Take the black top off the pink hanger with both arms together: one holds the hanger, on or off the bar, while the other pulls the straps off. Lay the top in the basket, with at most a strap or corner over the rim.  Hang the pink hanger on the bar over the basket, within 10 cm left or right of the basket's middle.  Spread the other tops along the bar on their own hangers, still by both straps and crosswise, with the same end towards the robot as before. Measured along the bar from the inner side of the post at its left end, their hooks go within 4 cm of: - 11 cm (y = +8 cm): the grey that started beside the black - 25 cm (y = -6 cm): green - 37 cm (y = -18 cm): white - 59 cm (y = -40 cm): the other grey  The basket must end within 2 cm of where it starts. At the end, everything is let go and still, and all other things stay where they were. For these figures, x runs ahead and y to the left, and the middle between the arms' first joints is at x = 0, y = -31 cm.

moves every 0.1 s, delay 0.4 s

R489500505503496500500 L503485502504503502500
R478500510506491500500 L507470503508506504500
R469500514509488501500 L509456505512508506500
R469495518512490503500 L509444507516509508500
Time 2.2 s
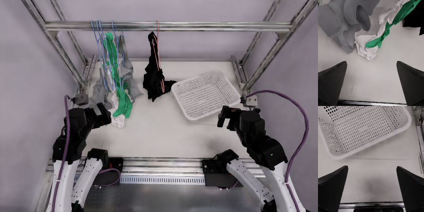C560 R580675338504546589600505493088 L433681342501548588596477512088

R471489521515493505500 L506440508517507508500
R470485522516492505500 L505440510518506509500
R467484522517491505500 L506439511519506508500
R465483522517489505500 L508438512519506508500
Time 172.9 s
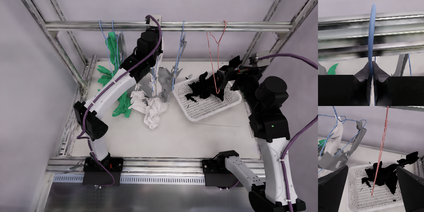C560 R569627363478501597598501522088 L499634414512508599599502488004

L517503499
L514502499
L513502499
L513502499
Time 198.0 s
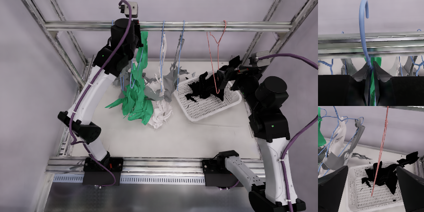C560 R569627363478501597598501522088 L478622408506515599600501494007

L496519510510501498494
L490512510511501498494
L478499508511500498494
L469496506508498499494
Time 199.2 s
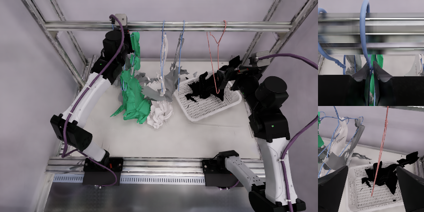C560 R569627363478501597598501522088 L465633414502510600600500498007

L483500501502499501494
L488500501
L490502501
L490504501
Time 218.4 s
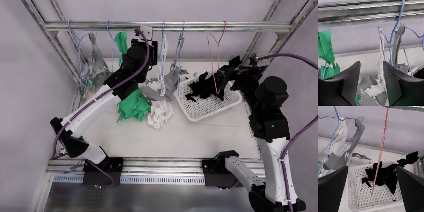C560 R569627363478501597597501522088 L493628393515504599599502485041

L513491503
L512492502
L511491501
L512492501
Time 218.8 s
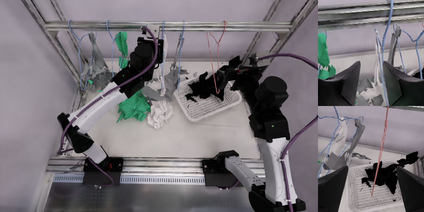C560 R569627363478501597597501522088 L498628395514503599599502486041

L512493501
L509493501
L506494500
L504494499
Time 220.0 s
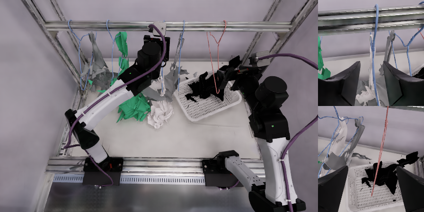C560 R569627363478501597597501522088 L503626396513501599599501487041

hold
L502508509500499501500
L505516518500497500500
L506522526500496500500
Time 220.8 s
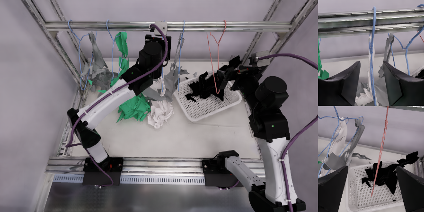C560 R569627363478501597597501522088 L505627398513500599599500487041

L493497519502498498500
L494498516
L497501514
L498502513
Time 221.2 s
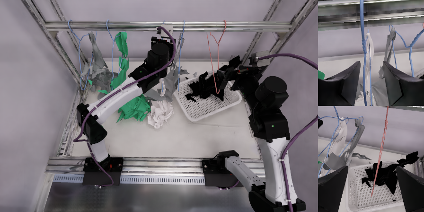C560 R569627363478501597597501522088 L508635405510503599599503490041

L497502514
L496501515
L496502514
L497502513
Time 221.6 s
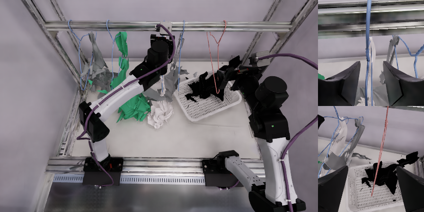C560 R569627363478501597597501522088 L507634408508501600600502492041

L497502510
L497501507
L496500506
L496499505
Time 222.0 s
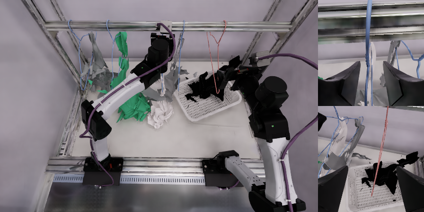C560 R569627363478501597597501522088 L507635411507501600600502492041

L496499505
L496499505
L496499505
L498500503
hold
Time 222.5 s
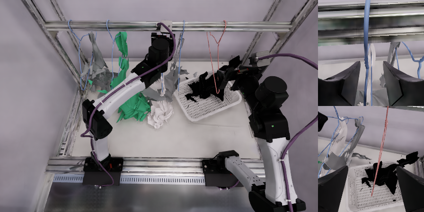C560 R569627363478501597597501522088 L508635412508501600600502492041

L501502500
L501502499
hold
hold
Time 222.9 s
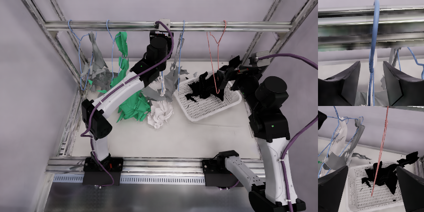C560 R569627363478501597597501522088 L506635414508501600600501492041

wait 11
L500501500499500500460
L500500500500500499460
L500500500500500499471
hold
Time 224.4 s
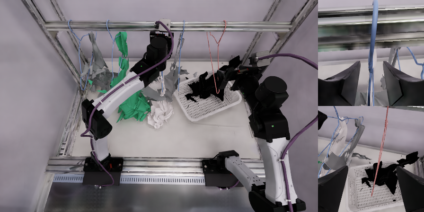C560 R569627363478501597597501522088 L507635414508501600600501492041

hold
hold
hold
hold
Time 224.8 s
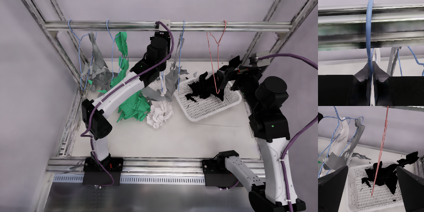C560 R569627363478501597597501522088 L506635414508501600600502492004

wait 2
L494496499
L488492499
L480492498
L472492498500499501497
L464492498500497501497
L460492498500495501497
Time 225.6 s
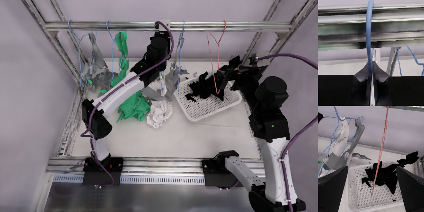C560 R569627363478501597597501522088 L506635414508501600600501492004

L460492498500495501497
L459492498500495501497
L459492498500495501497
L461492498500496501497
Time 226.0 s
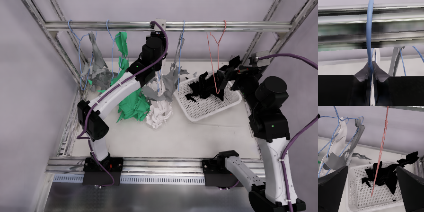C560 R569627363478501597597501522088 L502635414509501600600500491004

L470492498501497501497
L473494498501497502497
L477494498501498503497
L477495498501498503497
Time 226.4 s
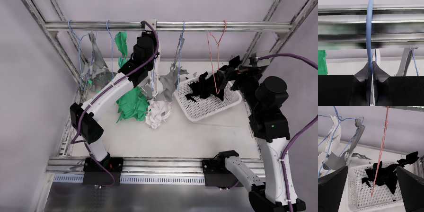C560 R569627363478501597597501522088 L492635414505502600600499495004

L477494498500497503497
L479496498500497503497
L480498499500497504497
L480500498500498504497
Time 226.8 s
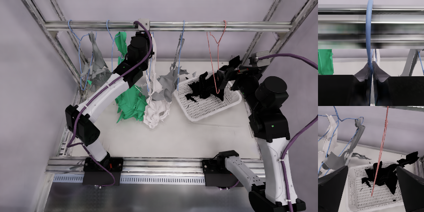C560 R569627363478501597597501522088 L487635414504501600600498496004

L479502499500498504497
L481502499500498505497
L484502500499497505497
L487502500499497506497
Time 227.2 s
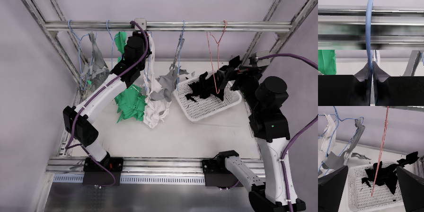C560 R569627363478501597597501522088 L485635414504501600600497496004

L488502500498497506497
L488503500498497506497
L488502500498497506497
L489502499498497506497
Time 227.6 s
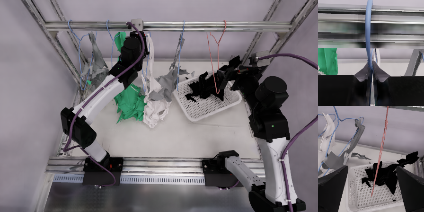C560 R569627363478501597597501522088 L482635414504500600600495496004

L490502499498498506497
L493503499498498506497
L495504499498499504497
L498505499498499503497
L499506500
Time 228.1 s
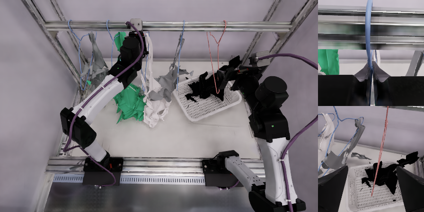C560 R569627363478501597597501522088 L481634414503499600600496497004

L500506500
L501506500
L501506500
L501506500
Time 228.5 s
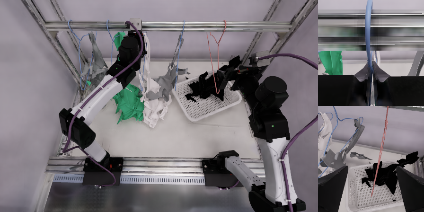C560 R569627363478501597597501522088 L480634414503499600600499497004

L501505500
L502505500
L502505500
L502504500
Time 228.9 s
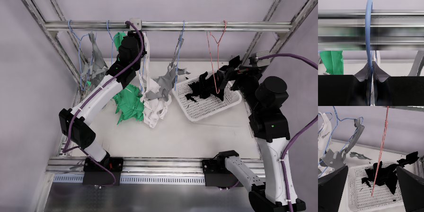C560 R569627363478501597597501522088 L479634414502499600600500498004

L502504500
L502504500
L502504500
L502503500
L502503501
L502503500
L502503500499501500527
L502503501499500500527
L502501501500501499523
L504484502506501494500
L504478503509501493500
L504477503509501493500
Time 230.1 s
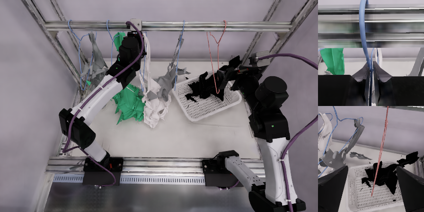C560 R569627363478501597597501522088 L479637414501504600600503499017

L504478503509501493500
L503480502508501493500
L503483501506501494500
L502483487504500496500
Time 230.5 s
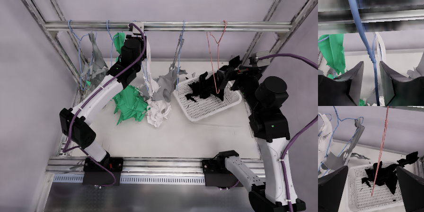C560 R569627363478501597597501522088 L478640413501508600600507499030

L501482473503500497500
L498480460
L496477449
L488476445500500498508
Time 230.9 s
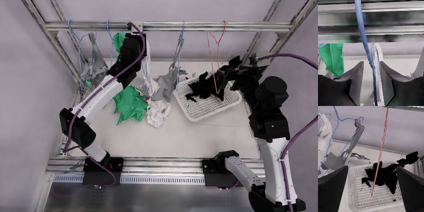C560 R569627363478501597597501522088 L479637414501503600600503499030

L482483446498500500508
L481495454495500501506
L480504456493501503514
L481508456491502504513
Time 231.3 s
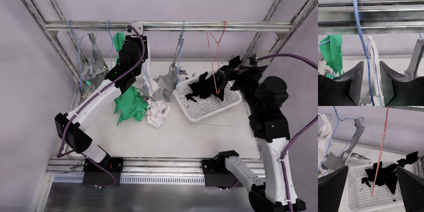C560 R569627363478501597597501522088 L481632405504500600600501496031

L480511454490503505510
L484510464492502504500
L482510463492502504513
L482512462491502504513
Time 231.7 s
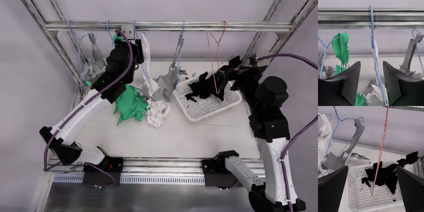C560 R569627363478501597597501522088 L476625391505499600600498495045

L482513456490503505509
L484511464492502504500
L481509463492502504513
L479508462492501504513
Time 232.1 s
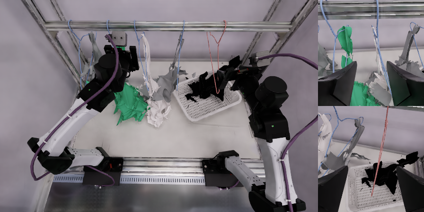C560 R569627363478501597597501522088 L472624380509502600600498491058

L480508458492502504510
L480503464494501503500
L478499468495500502513
L478500473495499503513
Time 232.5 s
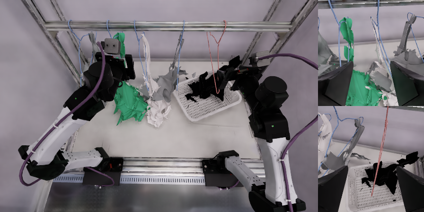C560 R569627363478501597597501522088 L469624369513508599599499487071

L482502475495499503509
L483504478495499503500
L483503481496498503500
L483502484497498503500
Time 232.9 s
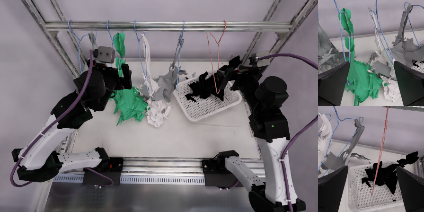C560 R569627363478501597597501522088 L466624359518512598598499482083

L484502486498498503500
L484501487498498502500
L484500487498498502500
L485499487498498502500
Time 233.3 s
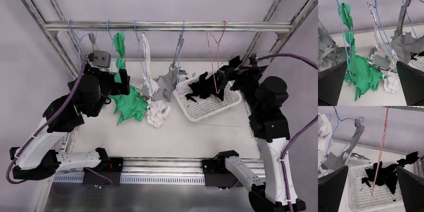C560 R569627363478501597597501522088 L464624353520515597598499480088

L486500490498498502500
L487502494498497502500
L487502496499497502500
L488501497499497502500
